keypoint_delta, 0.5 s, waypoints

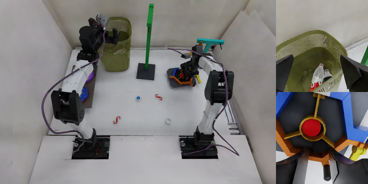R 343 884 628, -13 94 31, 92 0 38, 39. L -145 557 710, 41 -8 91, 91 13 -40, 90. Camera 943, 0 87 50, 100 0 0

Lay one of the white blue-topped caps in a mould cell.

R475464491502500502502500501 L500501500504500499496499503
